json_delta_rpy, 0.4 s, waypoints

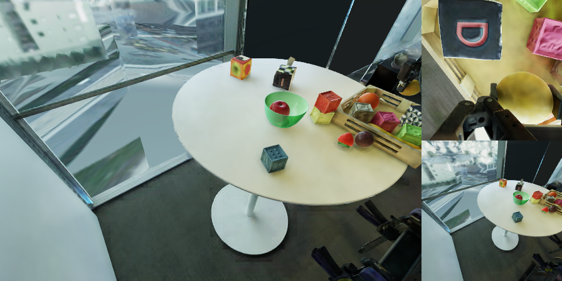R 445 -460 137, -1 -2 -100, 51 86 -2, 57. Camera 312 441 511, 59 -39 -71, -56 -83 -1

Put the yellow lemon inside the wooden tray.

{"arm": {"position": {"x": 4.1, "y": -2.8, "z": -49.1}, "rotation": {"roll": 1.1, "pitch": -0.2, "yaw": 1.0}, "grip": 0.18}}
